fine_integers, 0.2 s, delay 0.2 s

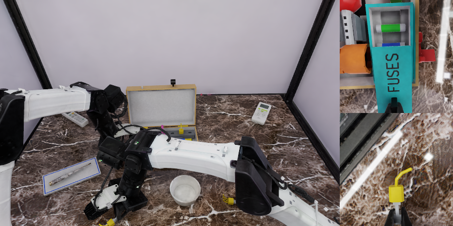R 132 143 41, -29 35 -89, 78 62 -2, 7. L 352 177 54, 1 -22 -97, -100 -5 0, 6. Camera -169 -1 663, 76 0 -65, 0 -100 -1
13222,14323,4130,-11777,-24279,-2616,732,35204,17674,5428,21597,-20507,2449,647

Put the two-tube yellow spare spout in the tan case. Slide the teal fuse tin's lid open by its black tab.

13128,14838,4527,-11536,-24140,-2871,0,35193,20479,5527,21851,-20764,1999,0
